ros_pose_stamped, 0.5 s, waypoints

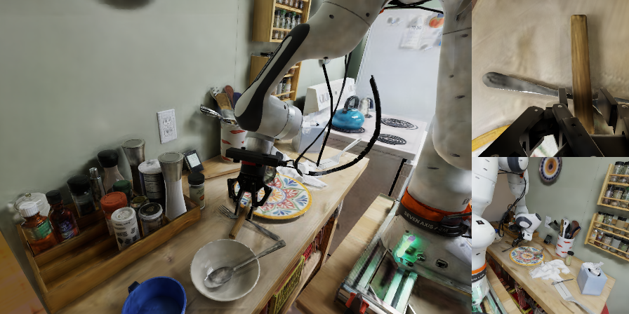R 361 268 29, -23 48 -85, 92 40 -2, 39. Camera 21 661 468, 63 -64 -45, -70 -71 4
pose: {position: {x: 0.3612, y: 0.2684, z: 0.0287}, orientation: {x: -0.529, y: -0.803, z: -0.141, w: 0.236}}
gripper: {position: 0.0389}

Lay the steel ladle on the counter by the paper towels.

pose: {position: {x: 0.3626, y: 0.2689, z: 0.0317}, orientation: {x: -0.518, y: -0.809, z: -0.148, w: 0.234}}
gripper: {position: 0.0004}
